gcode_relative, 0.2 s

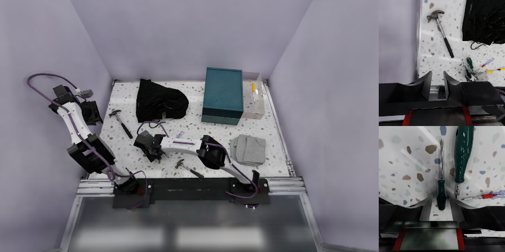R 175 199 17, 31 27 -91, 65 -76 0, 49. L 287 475 203, 42 -2 -91, 19 -98 11, 30. Camera -173 12 964, 49 0 -87, -1 -100 0

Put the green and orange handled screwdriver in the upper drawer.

T1 G91 G1 X0.0 Y0.0 Z0.0 A0.0 B0.0 C0.0 S49.3
T2 G91 G1 X0.0 Y0.0 Z0.0 A0.0 B0.0 C0.0 S29.9
